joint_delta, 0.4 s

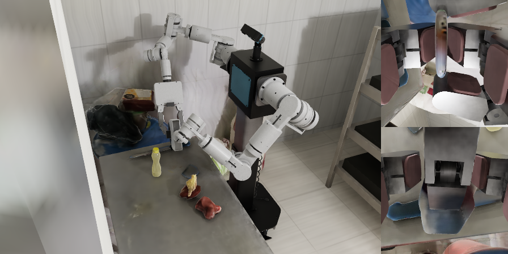R joints 13 68 -6 -81 116 60 -29, 484 -6 142, 9 54 -83, 99 -15 1, 57. L joints -128 -90 117 -96 -71 92 -45, 479 -43 120, -13 -84 -53, -11 -52 85, 18. Camera 909 1477 1232, -28 -78 -56, -94 34 0

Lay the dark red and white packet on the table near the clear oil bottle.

R500501501500499501501499 L500500500500500500501499
